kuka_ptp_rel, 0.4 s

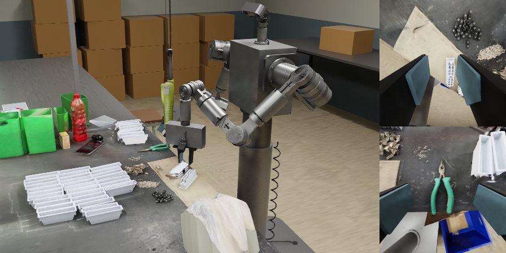R joints 103 -75 35 120 -13 -92 -127, 366 -305 87, 65 3 -76, 5 -100 0, 82. L joints -133 -100 137 -89 -30 123 -108, 424 201 159, 0 0 -100, 74 -67 0, 35. Camera 942 1678 871, -32 -88 -34, -94 34 0

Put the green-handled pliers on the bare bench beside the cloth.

R: PTP_REL {A1 -0.41, A2 -0.95, A3 1.01, A4 0.05, A5 -0.32, A6 -0.23, A7 -1.28}
R: GRIP(82.0)
L: GRIP(36.2)
